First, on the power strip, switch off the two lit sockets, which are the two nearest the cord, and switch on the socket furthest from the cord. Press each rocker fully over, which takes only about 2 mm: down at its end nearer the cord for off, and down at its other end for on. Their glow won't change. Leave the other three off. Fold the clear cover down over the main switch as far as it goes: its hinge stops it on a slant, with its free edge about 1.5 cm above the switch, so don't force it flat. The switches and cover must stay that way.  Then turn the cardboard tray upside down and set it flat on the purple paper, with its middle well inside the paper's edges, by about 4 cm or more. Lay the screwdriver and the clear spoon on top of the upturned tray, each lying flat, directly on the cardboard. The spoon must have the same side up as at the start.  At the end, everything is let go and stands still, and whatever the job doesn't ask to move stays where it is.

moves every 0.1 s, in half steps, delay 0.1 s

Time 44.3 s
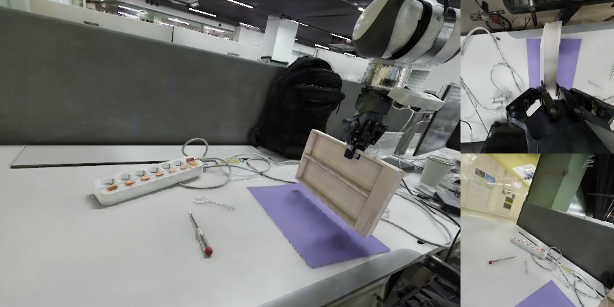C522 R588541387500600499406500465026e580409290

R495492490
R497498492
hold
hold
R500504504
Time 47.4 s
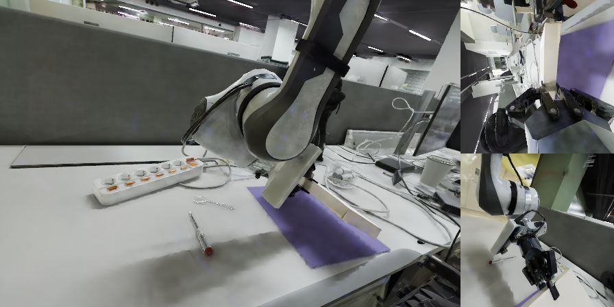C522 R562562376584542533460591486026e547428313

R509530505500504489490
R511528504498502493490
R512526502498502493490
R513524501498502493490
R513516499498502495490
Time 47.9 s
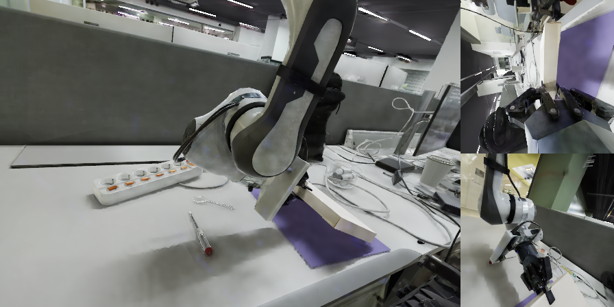C522 R561568377586539533463592487026e543434317

R513510499498502495490
R513504499498502495514
R513502499498502495514
R513502499498502495514
R513502499498502495507
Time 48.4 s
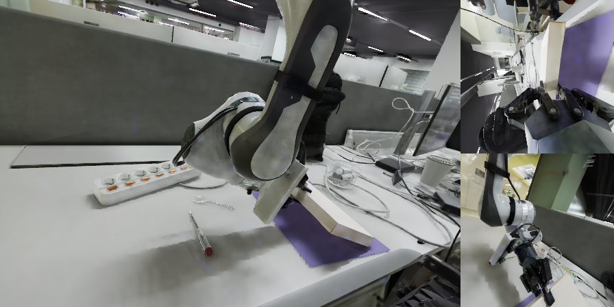C522 R561569377586539533463592488036e542435318

R511504498
R510502497
R505502498
hold
hold
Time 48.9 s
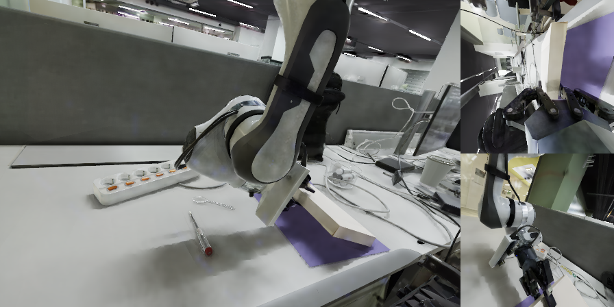C522 R563570376587537532465593487040e542436319

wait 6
R496510499496500505507
R494520498496500511507
R493538497492500521516
R493552495489500528511
R488554491489502530514
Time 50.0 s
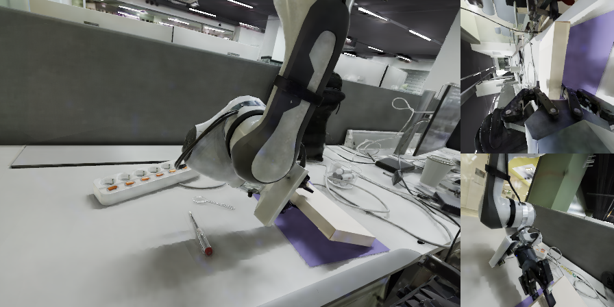C522 R561572377585541532462591486053e542436319

R485548488489502528506
R474536484491500522505
R464524477493500519500
R455512472494500517500
R452504469492502516500
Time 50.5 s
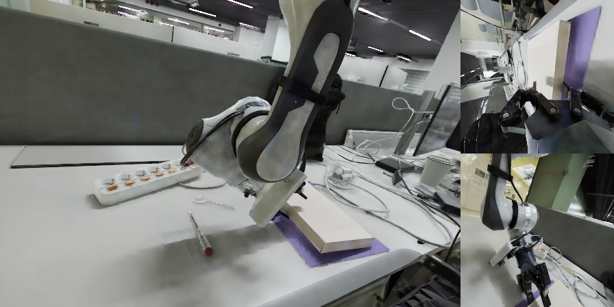C522 R557578376580552530451585482064e544436320

R455472472491502524500
R460440476487502534500
R446424468482502547494
R434418455478500556494
R410442438476498562490
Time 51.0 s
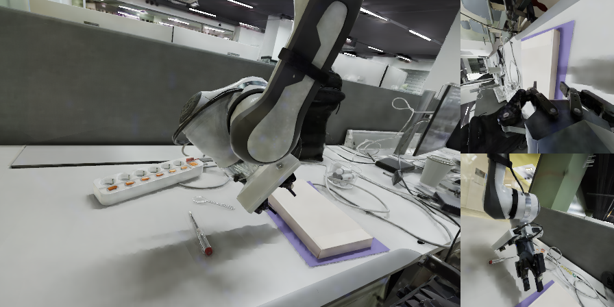C522 R547574373571566526439575476059e548430316

R394468425476498563495
R381492418474498563491
R378506417474498561495
R376512422474498561491
R377512425474498561495
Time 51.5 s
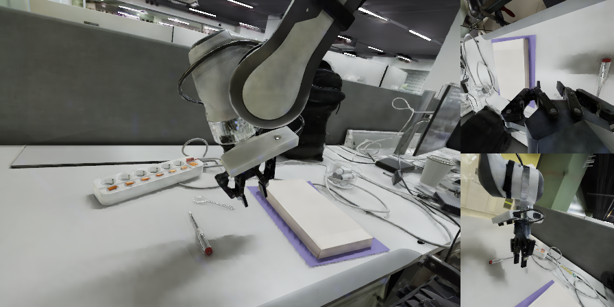C522 R524571362540591513416542465046e556420306

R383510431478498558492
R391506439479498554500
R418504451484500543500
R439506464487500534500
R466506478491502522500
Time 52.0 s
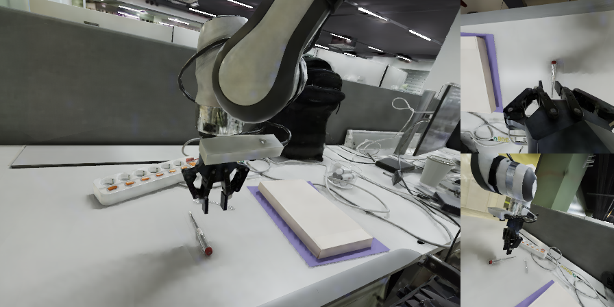C522 R502572351509600500409508460037e558419307

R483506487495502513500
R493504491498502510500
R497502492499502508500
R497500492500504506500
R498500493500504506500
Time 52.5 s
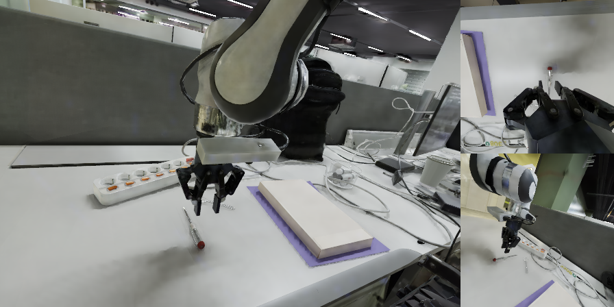C522 R499573349503600498409502459037e559420308

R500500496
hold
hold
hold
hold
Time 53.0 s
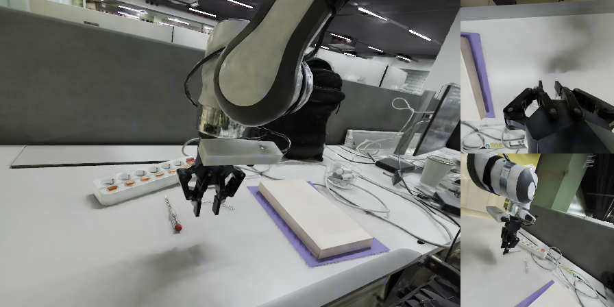C522 R499573348501600498408500460037e560420308

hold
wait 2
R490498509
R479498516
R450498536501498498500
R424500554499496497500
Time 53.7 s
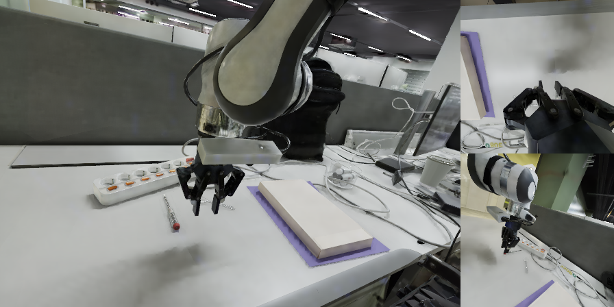C522 R498573349500600498408499460037e559420309

R404504566497494497500
R395512573497494497500
R413518565496494494500
R434522554496496494500
R462524537498496493500
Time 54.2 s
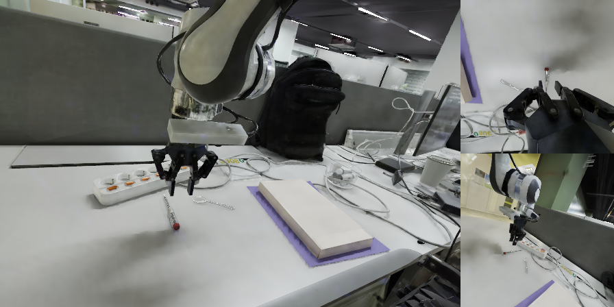C522 R483570359498600498409498458037e555425314

R484522524498498493500
R496518516499498491500
R504514512501498492500
R504510512501496492500
R505510510501496492500
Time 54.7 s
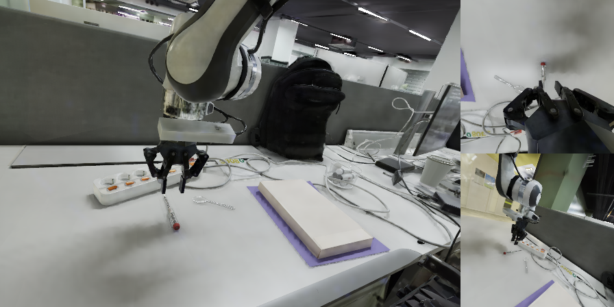C522 R479572362498600497409497458037e553428318

R503510510500498494500
R502508507
R500506504
hold
hold
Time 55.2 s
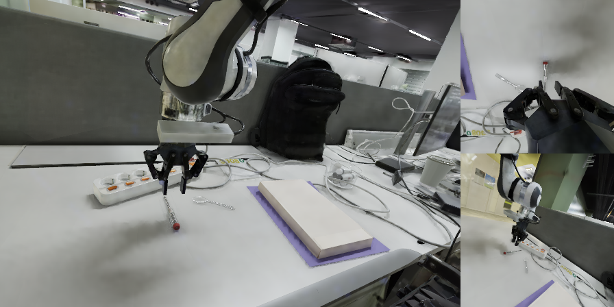C522 R479573363501600497410500457037e552430318

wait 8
R502510494500500500500
R504524491500498500500
R508546486500496500500
R509568482500494500500
R506568485
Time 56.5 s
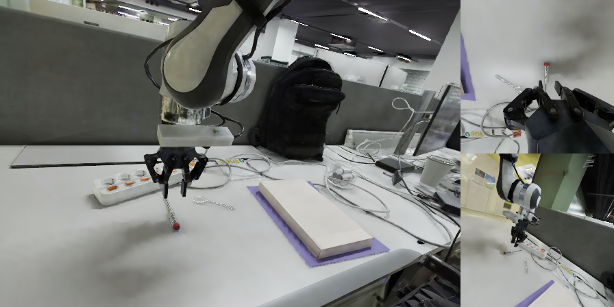C522 R480576362503600497410501456037e551431319

R501562487
R497550492
R494540498
R493534502
R492532503
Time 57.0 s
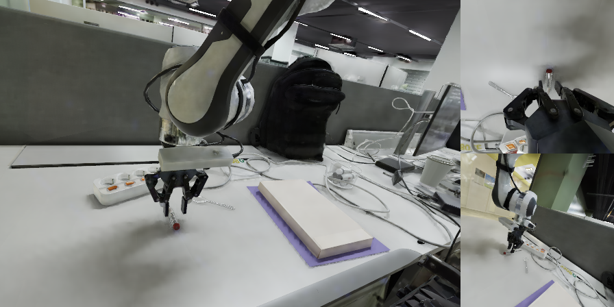C522 R482585360504600496411502454037e548435322

R490526505
R490520505
R489514506502500505463
R489510506502500505463
R490508505502500505466
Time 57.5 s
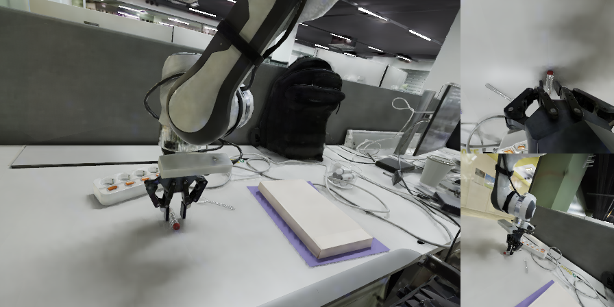C522 R482588359504600496411502454030e547437323

R490508505502500505475
R492508503501500503484
R495508502501500503488
R497508501499500502488
R498508499499500502488
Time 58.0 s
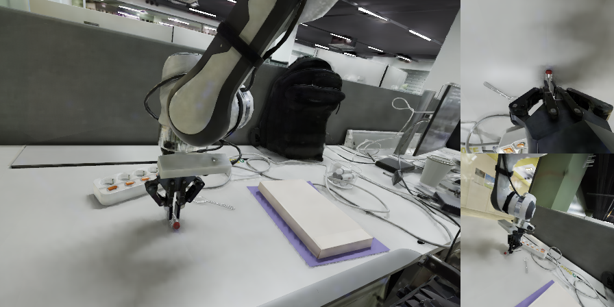C522 R481588360502600498411501454013e547437323

R501508498
R501508498
R501508498
R501508498
R501508498
R501508498
R501508498
R501508498
R501508498
R501508498
R501508498
R501508498
R501508498
R501508498
R501508498
R501508498
R501508498
R501492498
R501478498
R503440499
R505402498
R545384506
R594380512
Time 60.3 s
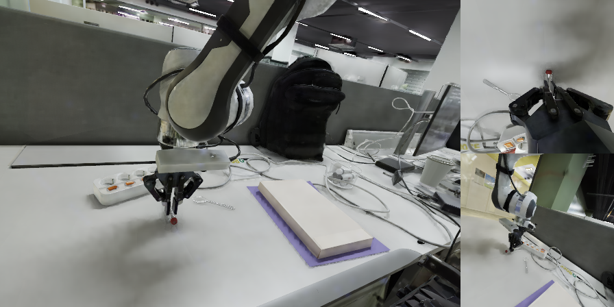C522 R479584362500600498411499455013e549435322

R650406517498496495490
R687436516498496495490
R703456514496496494490
R700466510497494497490
R691468511
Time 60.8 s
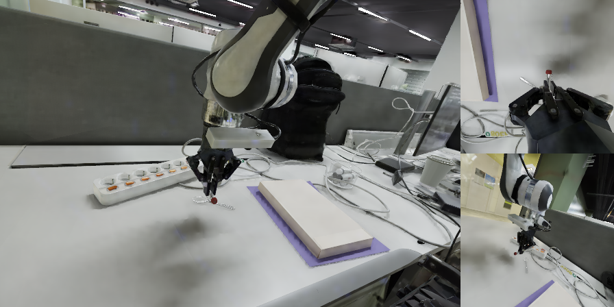C522 R503574370501600498410500456013e562425317

R686470513
R683470515
R684470517
R683470519
R682470518
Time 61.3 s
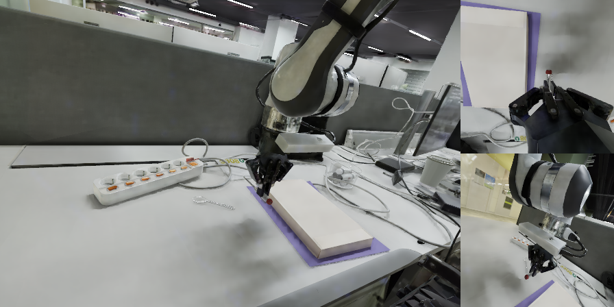C522 R537573377501600497410500456013e575421314

R679470519
R675472518
R653482514
R629492511
R584512504
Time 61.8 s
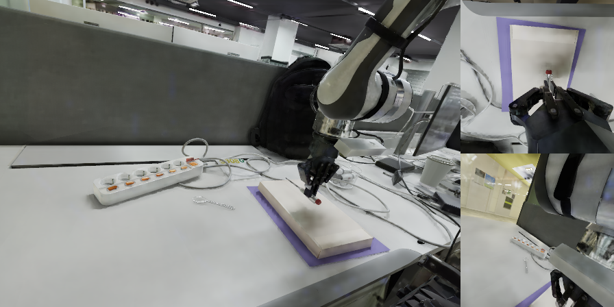C522 R570572384502600498410501456013e585420313

R549530502
R520538499
R507536498499494502490
R502530501
R499522502
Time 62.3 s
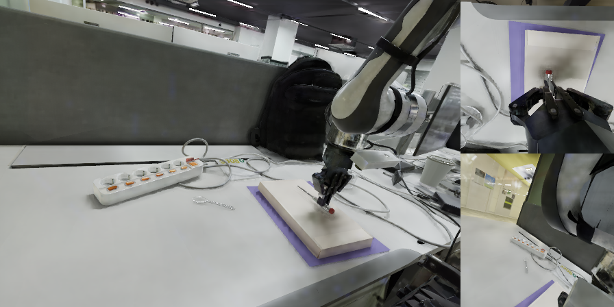C522 R578578384501600498410500455013e589422316

R501510503
R501504503
R501504503500498500516
R499504502500500500516
R499504502500500500516
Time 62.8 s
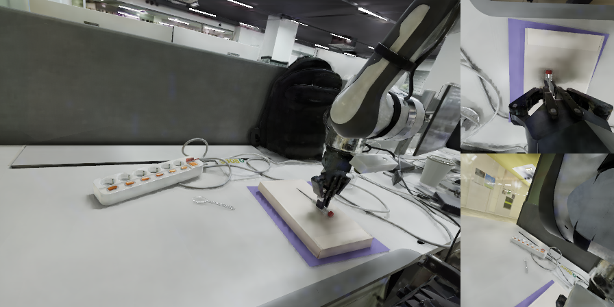C522 R578580384501600498411500454017e589423318

R500500500500500500507
R502494501
R502492501
R501492498
R501494496
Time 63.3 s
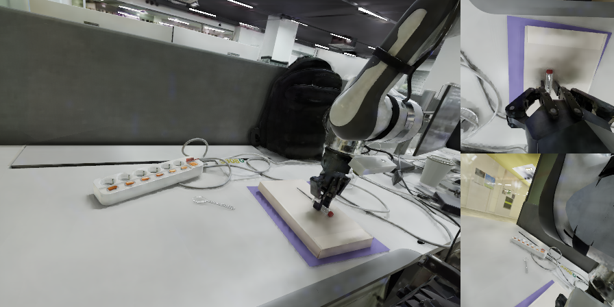C522 R578581384501600498411500454028e589424319

R501494496
R501494496
R501494496
R501494496
R501494496
R501494496
R501494496
R500496494
R500498494
R500500494
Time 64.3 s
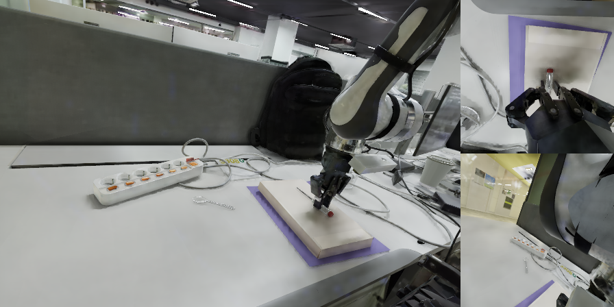C522 R578580385501600498411500454028e589424318

R500500496
hold
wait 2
R500486500
R500472500
R485444501500494500500
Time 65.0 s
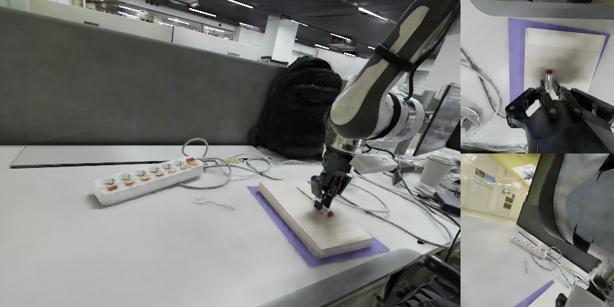C522 R579580384502600498411500454028e588423317

R470420499499490502500
R423432494499472502500
R383454492501456503500
R352482488501444503500
R338502487499438504500
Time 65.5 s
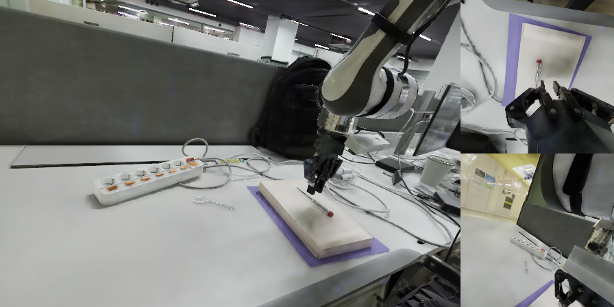C522 R567569384502600498418501443028e584418311

R334512492499434504500
R335516499499434504500
R332522508500434504500
R330526514499434504500
R327528515498434506500
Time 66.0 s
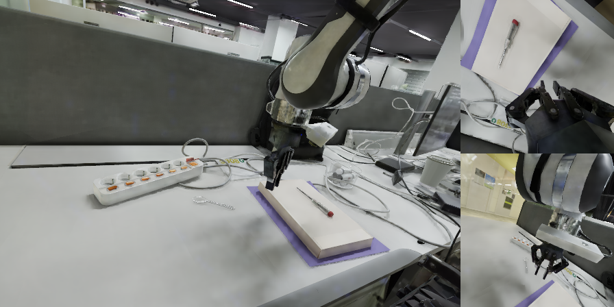C522 R536569380503600500447502415028e576419312

R325530516498434506500
R337530517498438506500
R350530517496444505500
R384530518496456505500
R412528518496468505500
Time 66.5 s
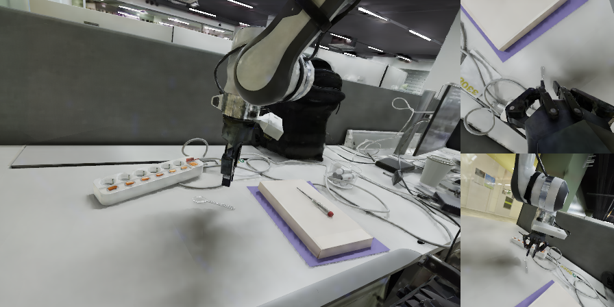C522 R508570379502600501482502402028e569425319

R446526518497480503500
R468522518497488503500
R479520516497492503500
R484518513497494503500
R485516511499494504500
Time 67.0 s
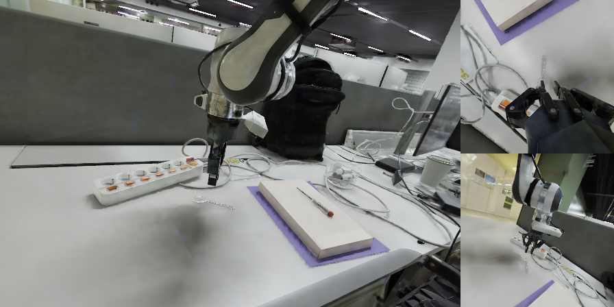C522 R501572380502600501491501400028e566429323

R485516511499494504500
R486514509
R489512506
R492508503
R497502503
